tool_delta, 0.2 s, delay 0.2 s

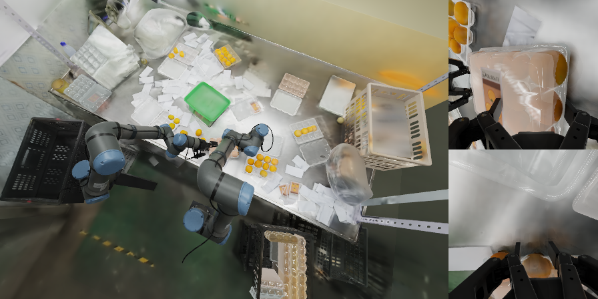R 111 1201 389, -34 94 -2, 8 1 -100, 43. L -69 1191 374, 66 75 5, -75 66 -7, 86. Camera 1223, 0 96 29, 100 0 0

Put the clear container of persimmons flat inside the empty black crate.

R501500500500500500499 L504490489509490510501
